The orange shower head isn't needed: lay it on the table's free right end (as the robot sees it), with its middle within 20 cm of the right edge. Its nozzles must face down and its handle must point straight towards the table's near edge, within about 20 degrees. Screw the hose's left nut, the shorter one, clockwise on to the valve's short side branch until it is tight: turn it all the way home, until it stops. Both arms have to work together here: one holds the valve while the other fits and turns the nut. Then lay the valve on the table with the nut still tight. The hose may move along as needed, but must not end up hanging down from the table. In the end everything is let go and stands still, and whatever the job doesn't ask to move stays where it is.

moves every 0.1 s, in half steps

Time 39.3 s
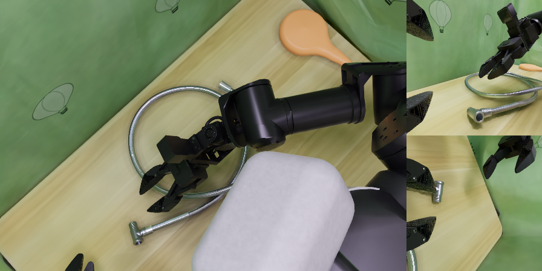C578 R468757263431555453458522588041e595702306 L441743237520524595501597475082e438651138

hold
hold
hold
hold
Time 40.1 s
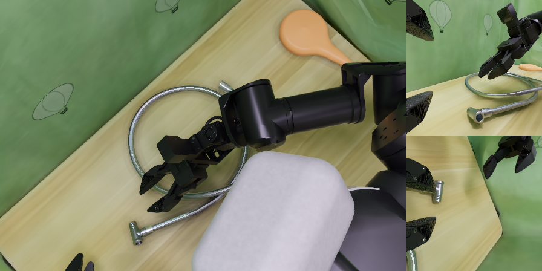C578 R468757263431555453459522588041e595702306 L441743237520524595501597475082e438651138

done
